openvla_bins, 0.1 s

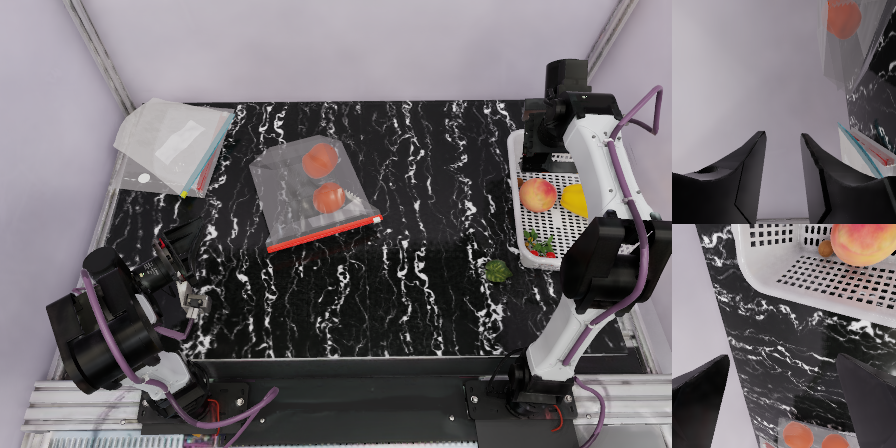R 390 -167 950, 30 2 95, -5 100 0, 87. L -264 9 912, 80 -51 32, -10 40 91, 30. Camera 941, 0 -51 -86

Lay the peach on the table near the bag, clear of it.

138 127 133 115 130 133 255 128 128 128 128 128 128 87
